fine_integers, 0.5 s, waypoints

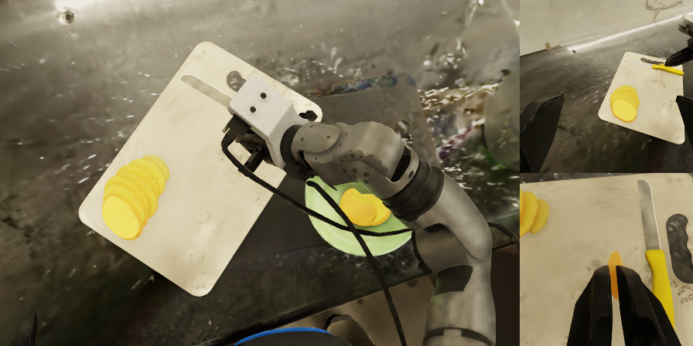R 351 11 67, 42 56 -72, 74 -67 -9, 5. L 163 271 235, 87 -39 -30, -39 -92 5, 82. Camera 102 24 842, 25 -3 -97, -13 -99 0
35076,1143,6690,-24023,-10158,-9140,535,16264,27095,23513,22959,-4213,16617,8180

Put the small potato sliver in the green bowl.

28760,-8019,12801,-22072,-10687,-9298,0,16264,27078,23510,22961,-4226,16612,8180
